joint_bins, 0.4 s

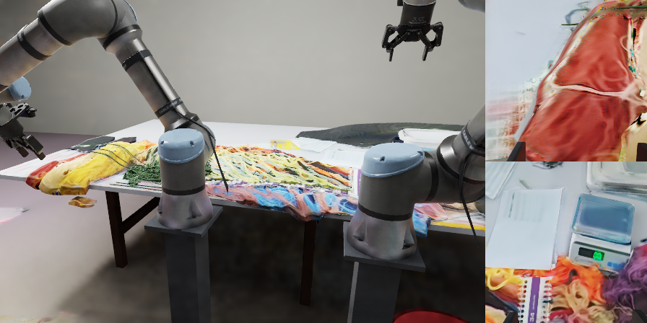R joints -73 -54 -112 -78 81 15, 372 -317 419, 46 -2 -89, -1 -100 2, 88. L joints 11 -122 -89 -69 62 110, 141 907 87, 48 -6 -87, -13 -99 0, 87. Camera -728 -120 425, 92 26 -31, 27 -96 0

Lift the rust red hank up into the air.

128 128 128 128 128 128 255 128 128 128 128 128 128 254
